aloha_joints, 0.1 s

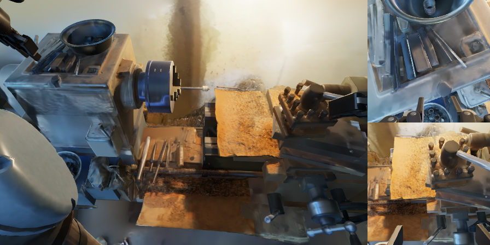R joints -73 -54 -111 -76 81 17, 383 -315 435, 50 -2 -87, -3 -100 0, 88. L joints -52 -99 -76 -80 76 57, 613 479 408, 35 -3 -94, -35 -93 -10, 36. Camera 89 -4 758, 63 5 -77, 6 -100 -2
[-0.906, -1.731, -1.321, -1.393, 1.331, 1.000, 0.41, -1.268, -0.949, -1.940, -1.332, 1.406, 0.289, 1.00]

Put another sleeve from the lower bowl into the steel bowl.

[-0.744, -1.632, -1.548, -1.371, 1.312, 1.444, 0.41, -1.268, -0.949, -1.940, -1.332, 1.406, 0.289, 1.00]
